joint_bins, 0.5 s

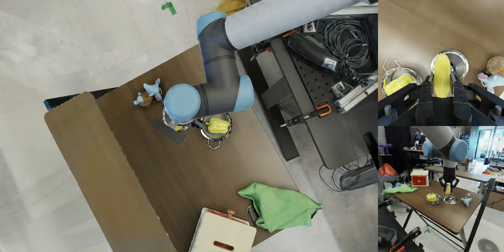R joints -190 -51 91 -131 -90 -47, 681 10 76, 1 0 -100, 59 -81 1, 27. Camera 705 122 1105, -3 -8 -100, -93 36 0

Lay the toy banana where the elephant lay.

158 163 70 152 128 158 0
